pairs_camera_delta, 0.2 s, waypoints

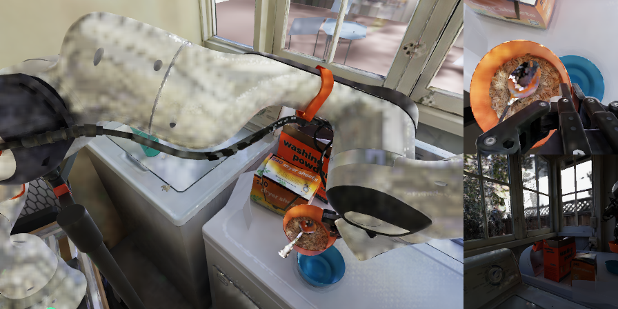R 229 170 558, -9 41 91, 94 35 -6, 4. Camera 685, 0 -74 -67

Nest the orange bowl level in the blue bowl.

position x=+31 y=+19 z=+6 rotation rx=-0.8 ry=+1.7 rz=+2.5 grip=-4
